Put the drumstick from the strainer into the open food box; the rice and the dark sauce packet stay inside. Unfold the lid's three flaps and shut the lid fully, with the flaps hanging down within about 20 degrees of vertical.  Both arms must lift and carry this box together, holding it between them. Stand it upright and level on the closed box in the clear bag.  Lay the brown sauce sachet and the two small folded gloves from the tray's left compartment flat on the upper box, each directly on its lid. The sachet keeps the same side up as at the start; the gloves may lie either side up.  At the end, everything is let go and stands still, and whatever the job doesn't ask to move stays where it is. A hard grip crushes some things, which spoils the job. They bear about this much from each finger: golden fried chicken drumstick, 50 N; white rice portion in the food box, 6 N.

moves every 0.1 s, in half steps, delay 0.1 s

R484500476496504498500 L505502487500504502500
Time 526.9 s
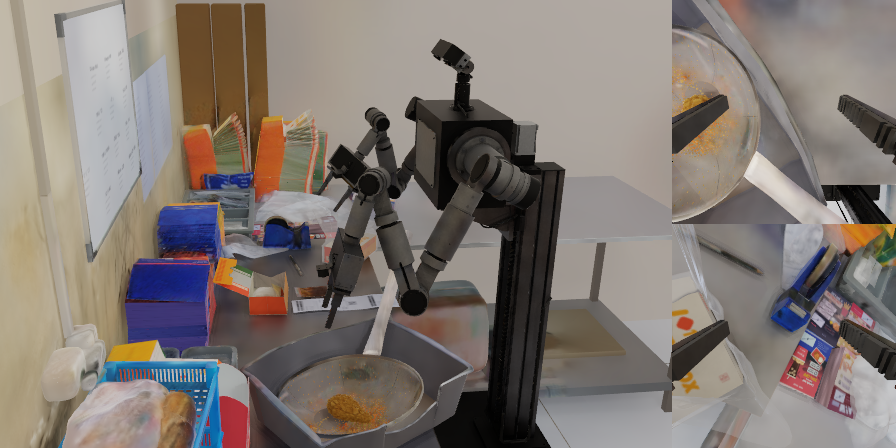C520 R491684798444582494445467577092e550680828 L495682594471596496491501600093e544672592

R470500446492508497500 L511506473502508504500
R451496418490512497500 L517510456502512504500
R441496399487516495500 L520510446501516506500
R433494390485516494489 L523510440501518508493
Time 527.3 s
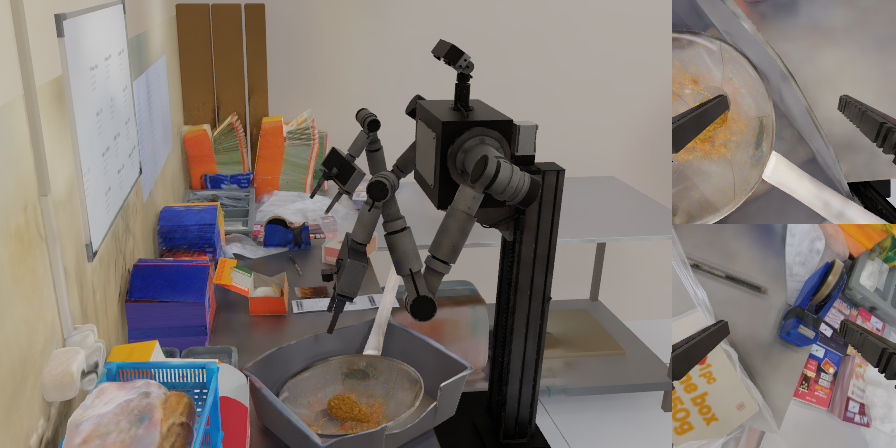C520 R483684787446584495451474583092e539680818 L498683588468595500499500600093e549673587

R434496388487516495489 L525512436501518508493e565508439
R433496390486518497484 L525512436501520506490e569506441
R435496390487518495487 L525512436503520506492
R436494388485516494483 L525512434503518508489
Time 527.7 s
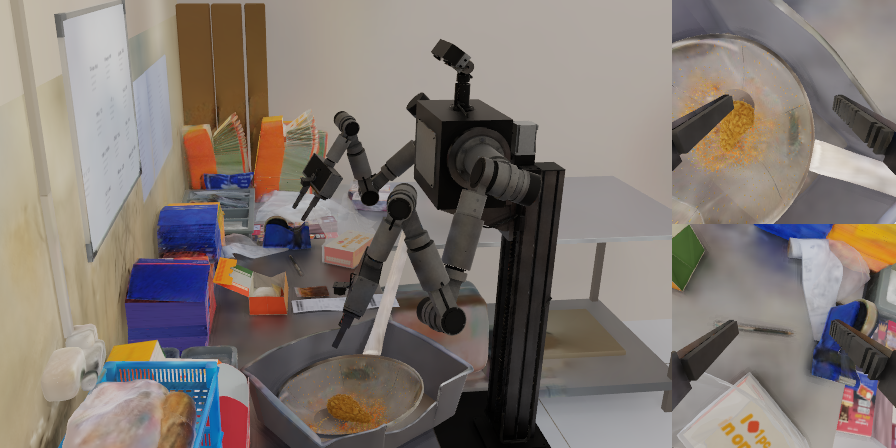C520 R468683765449586494464485592075e527676798 L503684574462592506516500599083e561675576

R436496388485516494487 L525510434503518508491
R435498392487518495494 L525510440501516506495
R435500392487518495500 L522510444501516506500
R439510395486514497500 L519510454501514506500
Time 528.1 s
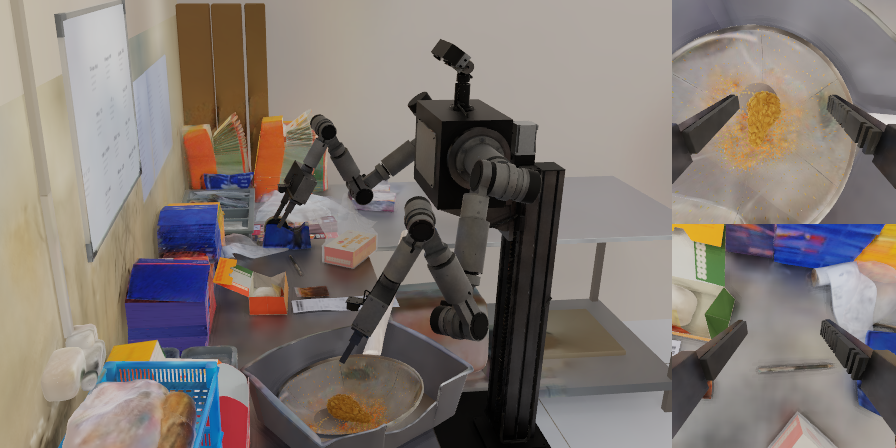C520 R453683743452587492477497597062e521669780 L508686561458590513530500595074e571675570

R441520399486514497500 L516508464502510504500
R446536404488514495500 L508506481
R449544410490512497500 L502502496
R460538425492508497500 L500502498
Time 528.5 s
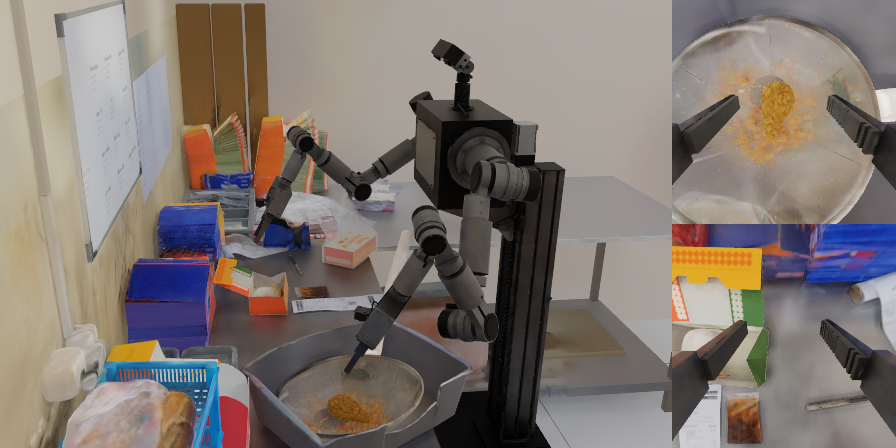C520 R440690723454588490489506599061e518662767 L510687555456588517537500593074e576674567

R468530438494506499500
R486514466 L500504498
R500502486 L502504500
R503498492
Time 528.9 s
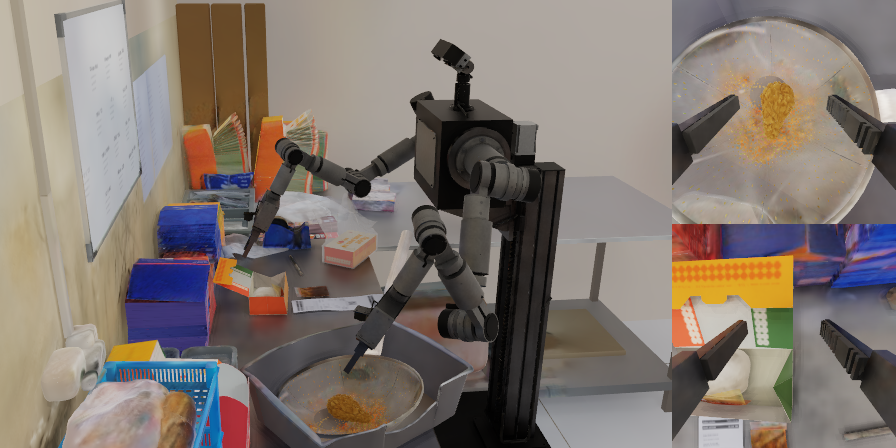C520 R434695714454588489493509599061e518658762 L510687555456588517537500593074e576674567

R503498492
R503498494
R503500494
R503500494
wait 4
R491520491500500504500 L503524492500504500495
R484542482499500508500 L508548485500508500495
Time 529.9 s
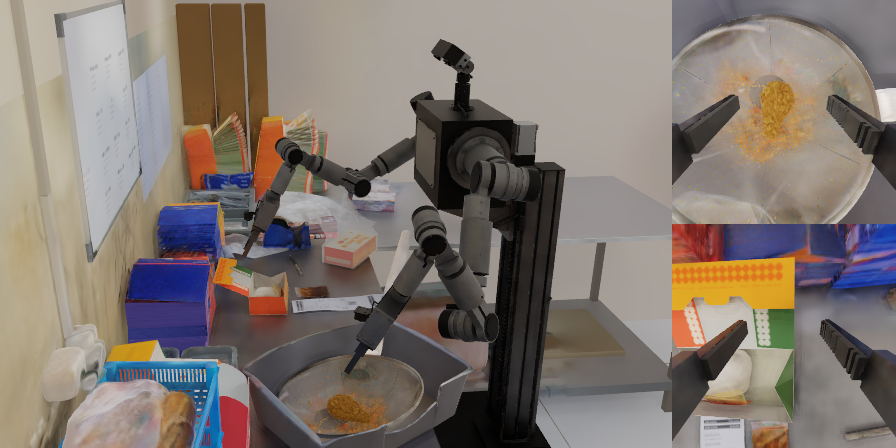C520 R433695713453587488493510599061e518658762 L510688555457588517537500593073e577675567

R482548484499498508500 L512572479500512500494
R481544486499498508500 L515588475500516500494
R485534492 L514586479500514498494
R486526498 L509576487500512500494
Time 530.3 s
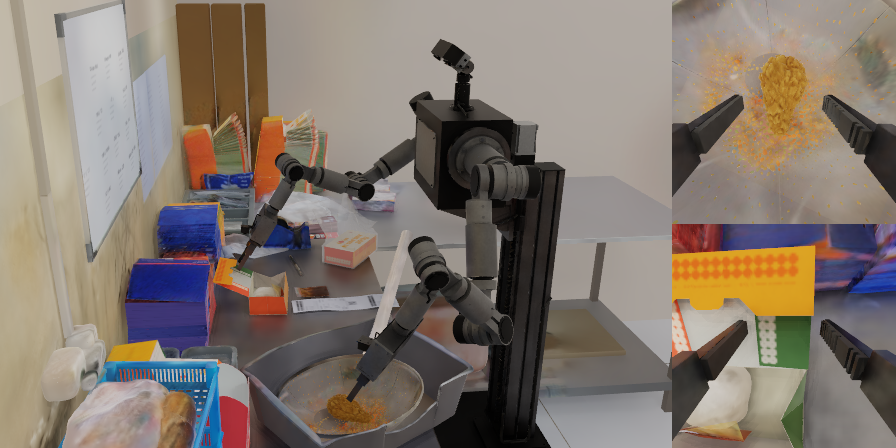C520 R430704709448585487492510599061e520661762 L512703550458588521546501589066e585678570

R486512498 L503556494502506500494
R486500498e499490488 L498540502502500498494
R486492498e499488488 L496532504500500500494
R490492499 L496530504500500500494
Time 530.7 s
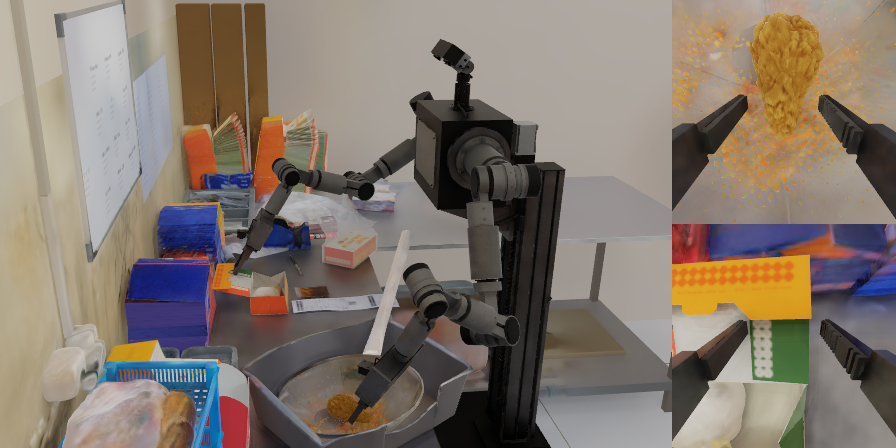C520 R427707710448585488492510599061e520660761 L513714549459588523549500587059e588679572

R490488499 L498518502500500500494
R492484499 L498504500498502500494
R492482499 L506508501500500498494
R492482499 L504500500500500500494
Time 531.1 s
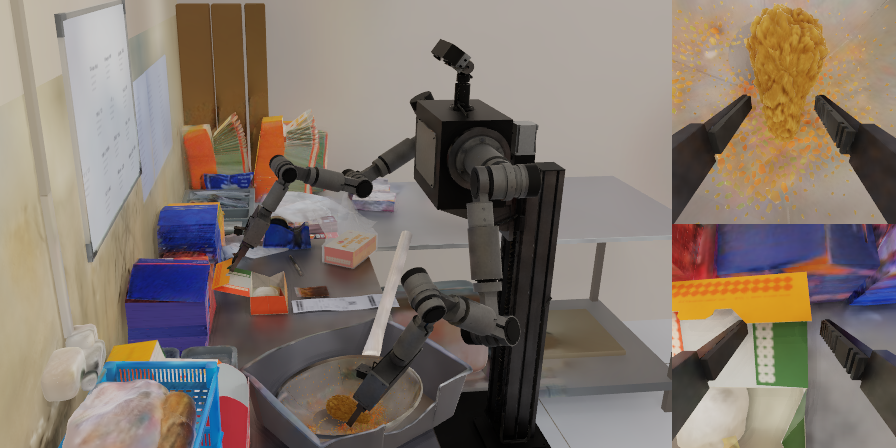C520 R425704709448584488492510599061e519658760 L512716549459588523549501587052e589680573

R492482499 L510504499500500498494
R492480499 L506498499500500500494
R492482499e499488488 L502500498500500500494
R490486499e502488486 L502500500500502500494
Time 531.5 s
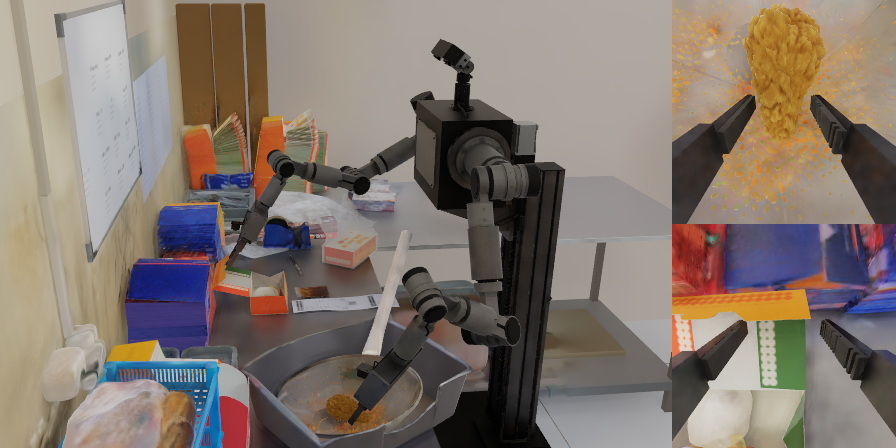C520 R423700709448584488492509599061e517655760 L512716549459588523549500587046e589680573

R490488499 L500500500498502500494
R490488499 L500502500498500500494
R490490499 L502500498500500500494
R488492499 L502500498500500500494
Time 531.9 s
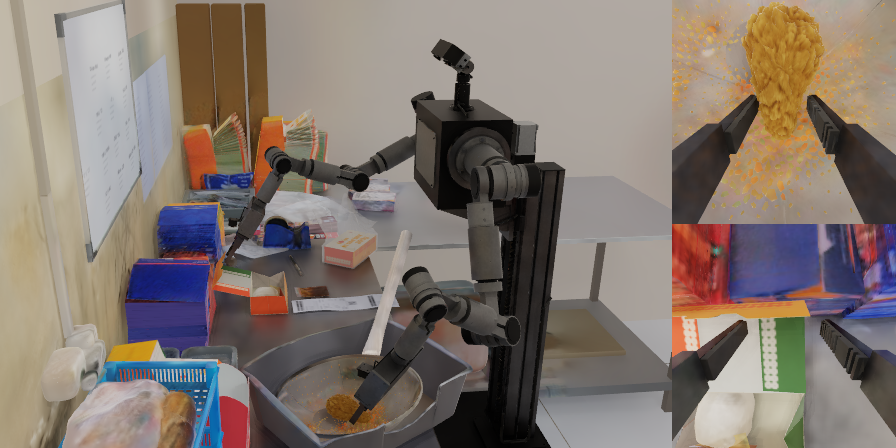C520 R421698709448585488492509599061e516652758 L512716549459588523549500587040e589680573

R494496499 L500492500500502500494
L500482500500502500494
R514506502 L500472500500500500494
R528510503 L498468500500498500494
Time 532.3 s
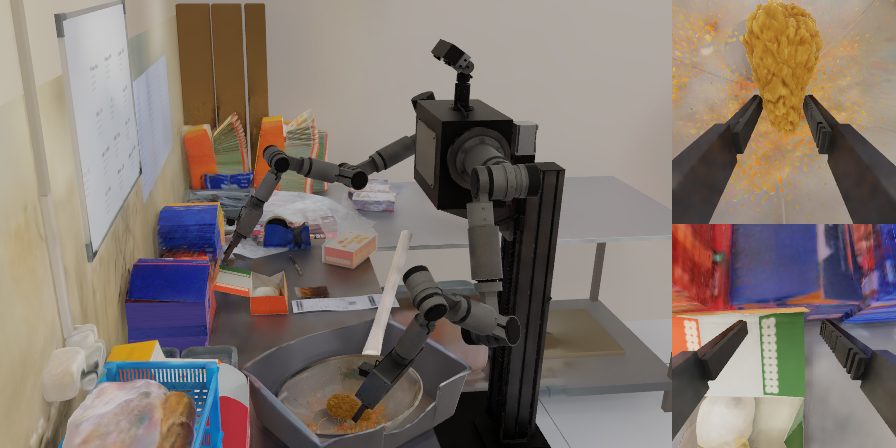C520 R421697709448584487492510599061e516652758 L513714549460589524550500587034e588679572

R536518502503500494500e526518485 L498462500500500500494
R536522500505500490500e518502478 L500462502500500500494
R536522498507502487500 L498460500500500502495
R532522499510502485500 L498462500500500500495
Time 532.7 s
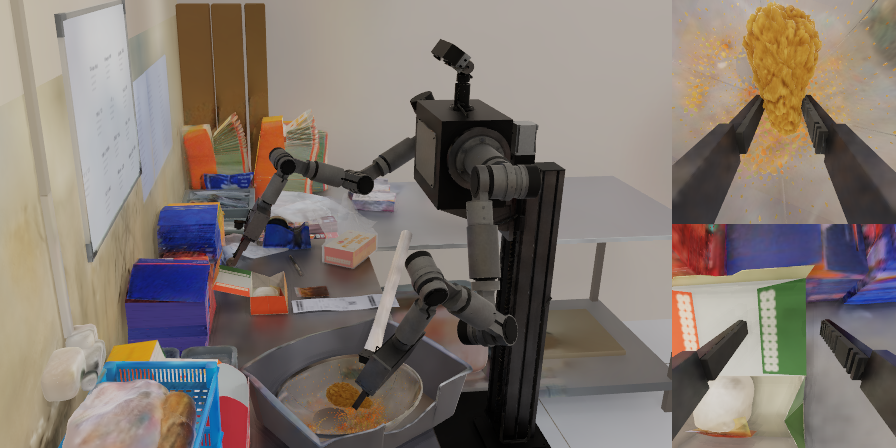C520 R428701709452587490493507599061e519654755 L513707549460589523550500587031e586678569

R518512500505500490500 L498478500500498500507
L498492500
hold
hold
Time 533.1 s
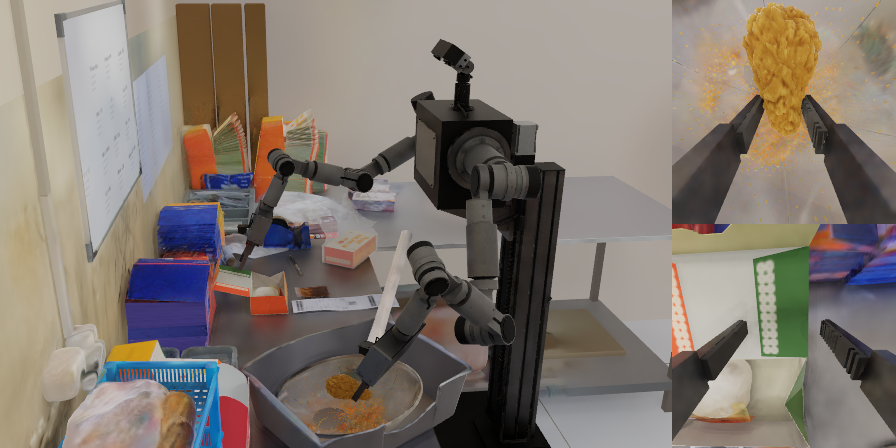C520 R431703709457590493493505600061e519652754 L513703549460589523550500587031e585676567

hold
L500498496e504498496
L498488482496496502500e514490483
L494474461490492503500e526478467
L494462447488490503500e536464450
L488450440485488504500e543448438
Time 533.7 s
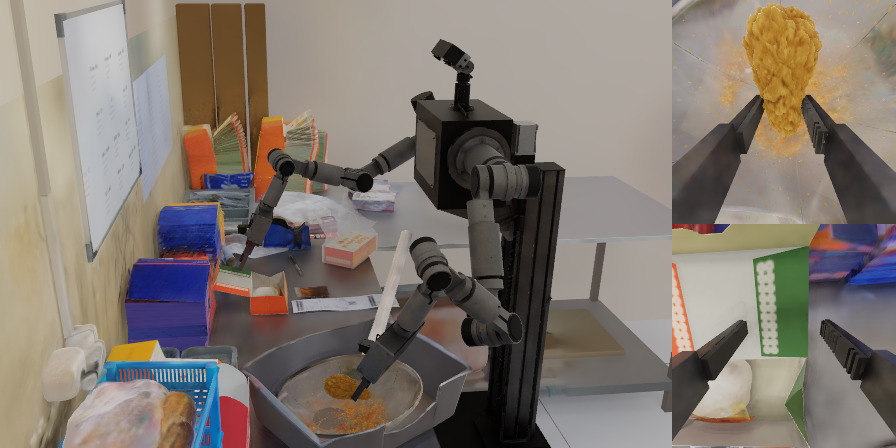C520 R431703709457590493493505600061e519652754 L512699543457589517546505589031e588672562

L480438444483488506500e546436433
L473428453483490506500e544418426
L463424470485494506500e538402426
L452424493487498507500e528388431
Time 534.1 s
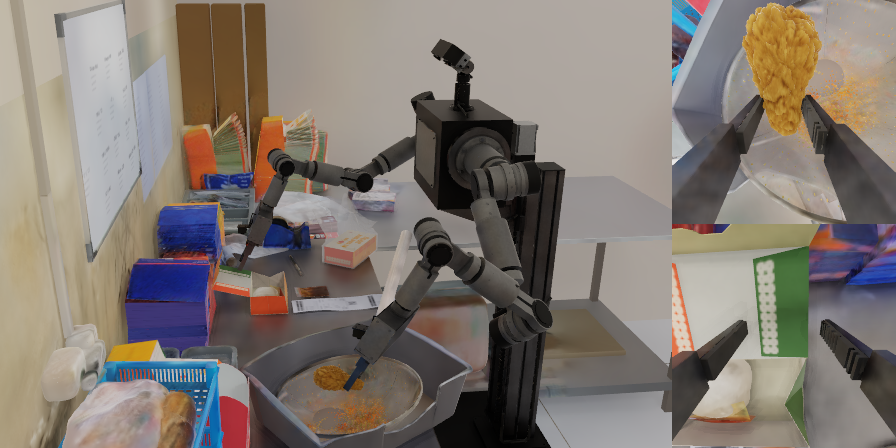C520 R431703709457590493493505600061e519652754 L507685533452588504537517591031e597657548

L445432522491500505500e513380439
L440442550496504504500e496372447
L441462576502506500500e480370458
L445478597506508497500e461372470
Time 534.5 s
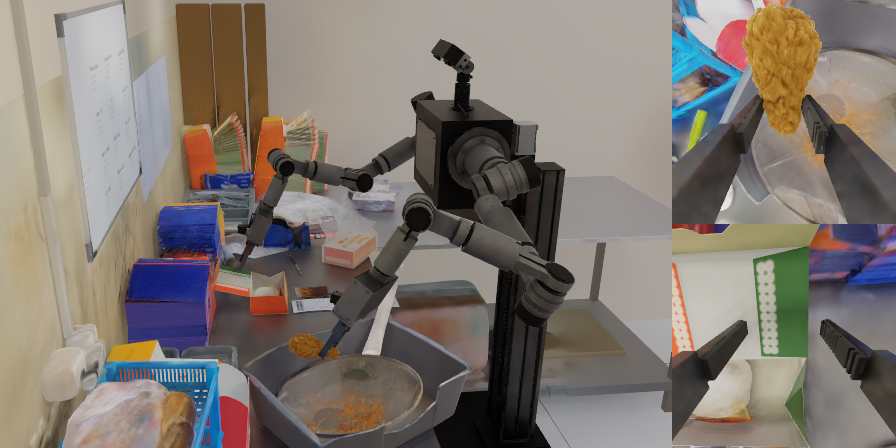C520 R431703709457590493493505600061e519652754 L495671539448586500536522591031e598632536

L456498614509508493500e448380482
L469514619513508489500e438396495
L480530625516508486500e429408504
L490532616514506485500e430422511
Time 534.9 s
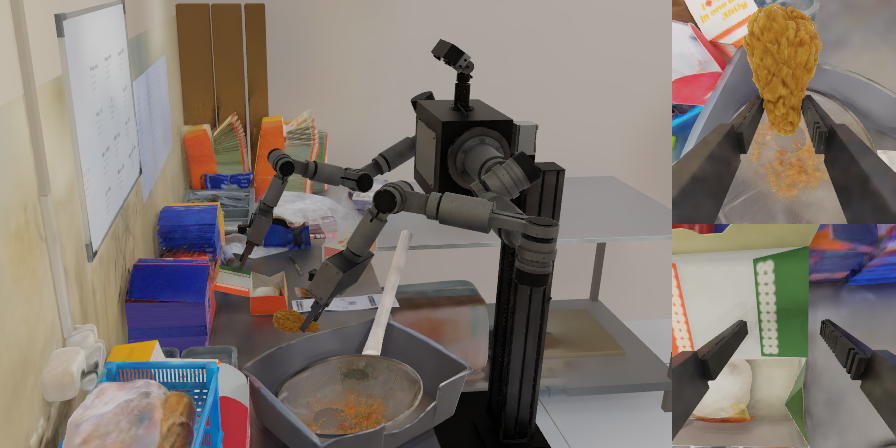C520 R431703709457590493493505600061e519652754 L486672564454588510542511590031e588608532

L499532602512504485500e436440515
L507534587511502487500e446456516
L509528563509502491500e460470514
L506516537505502494500e477484510
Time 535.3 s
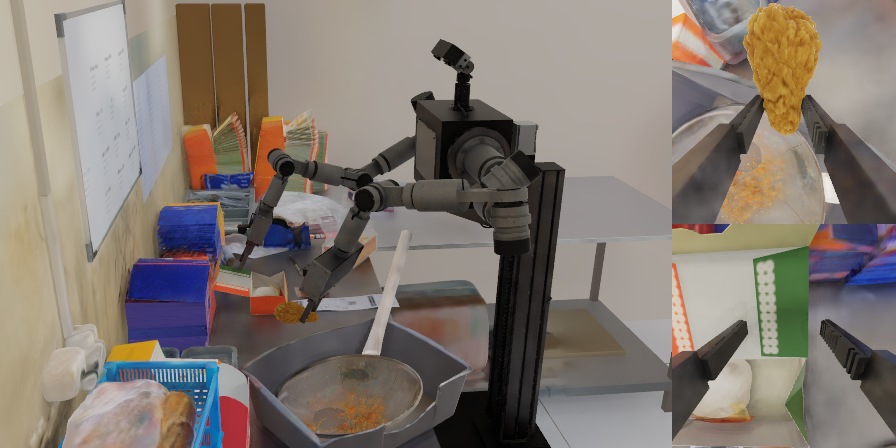C520 R431703709457590493493505600061e519652754 L486678584462591520544499590031e576596535

L502506514e489496505
hold
hold
hold
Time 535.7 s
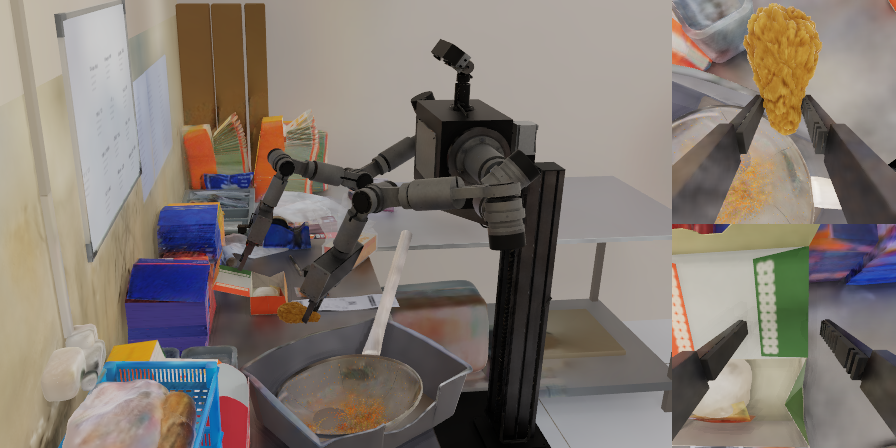C520 R431703709457590493493505600061e519652754 L486679587464591521545497589031e574594536

hold
R492514499500494500500
R482528498500490500500
R488520501
R496506502
R498504500
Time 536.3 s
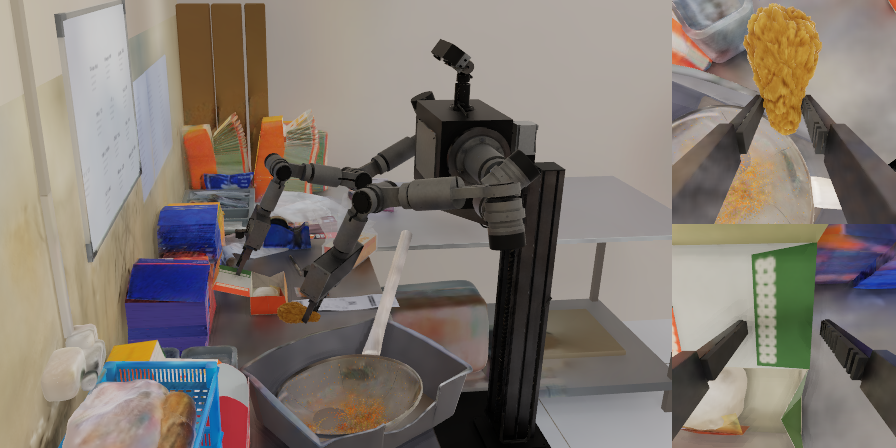C520 R429706709457590491489505599061e518652755 L486679587464591521545497589031e574594536

R498504500
R498504500
R498506500
R500506500
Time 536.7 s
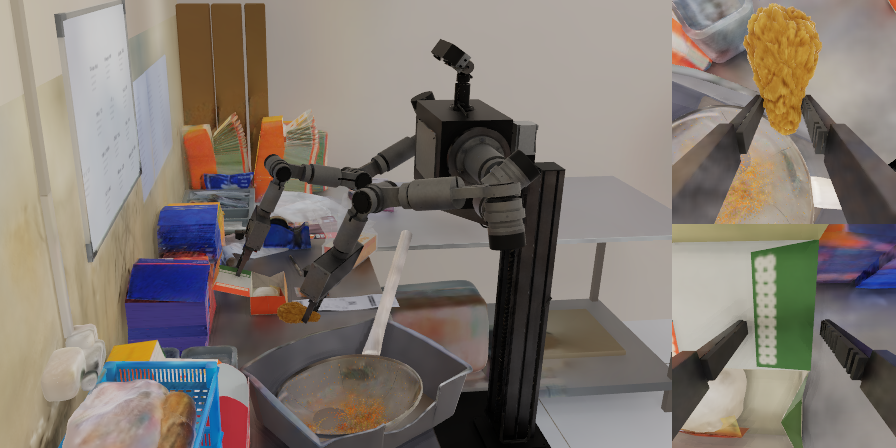C520 R429707709458590491489505599061e518652755 L486679587464591521545497589031e574594536

R500504500e509502491
R498502500500500500481e507500491
R500502500500500500481
R500500500500500500490
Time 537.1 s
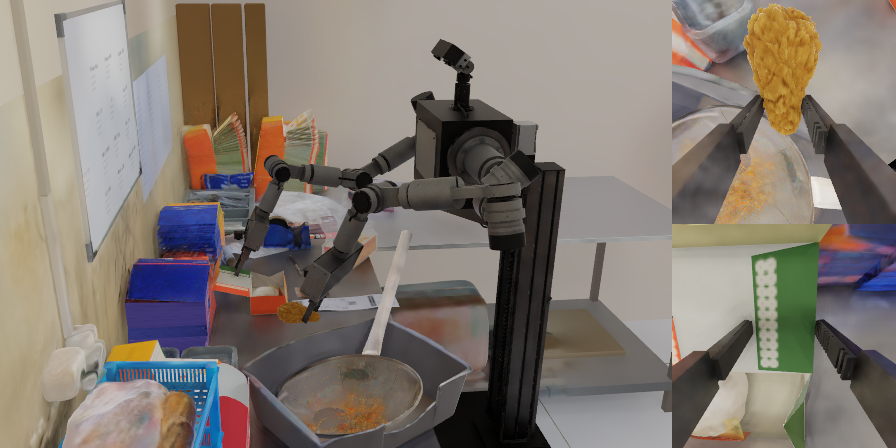C520 R428707708457590490489505599049e518652754 L486679587464591521545497589031e574594536

hold
hold
hold
R500498500500500504507
R500496500499500508500
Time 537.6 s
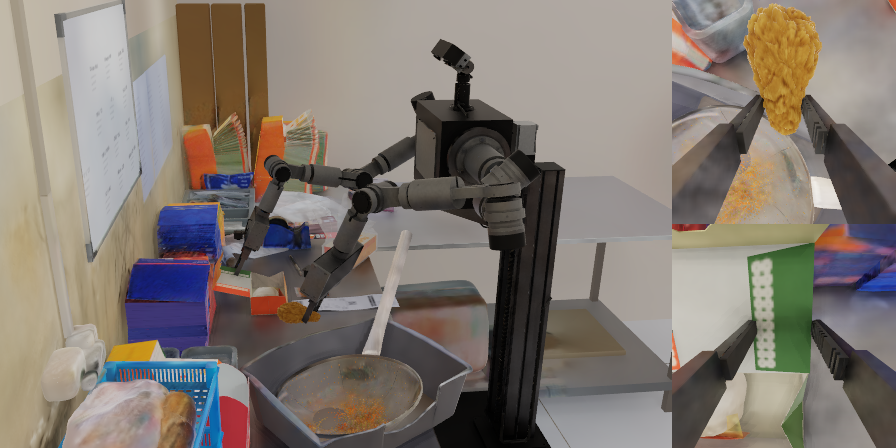C520 R428707708457590490489505599046e519653754 L486679587464591521545497589031e574594536

R502496500493498509500
R504496500489496509500
R504494500481494506500
R504492500475492505500
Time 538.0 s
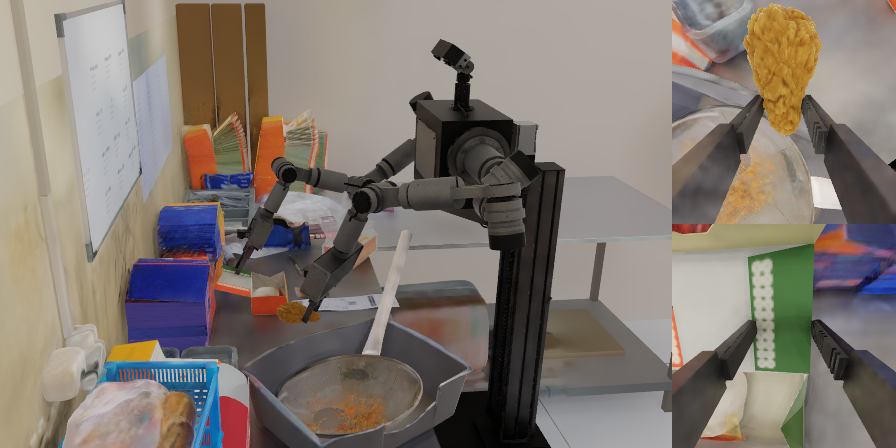C520 R429706708452586484486511598046e523659756 L486679587464591521545497589031e574594536

R504494504474492503500
R504494504474490501500
R502496502484496500500
hold
